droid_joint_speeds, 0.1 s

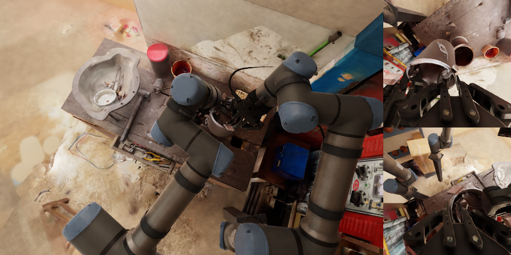R joints 75 -82 54 -45 -70 -141, 474 -200 512, -18 40 -90, 85 52 6, 24. L joints 43 -68 48 -95 -98 -173, 566 -162 514, 19 -41 -89, 85 53 -6, 25. Camera 291 -17 1248, 26 -4 -97, -15 -99 0

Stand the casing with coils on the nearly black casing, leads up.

[0.03, 0.07, -0.09, 0.01, 0.01, 0.03, 1.00, 0.04, 0.05, -0.07, 0.03, -0.02, 0.04, 1.00]
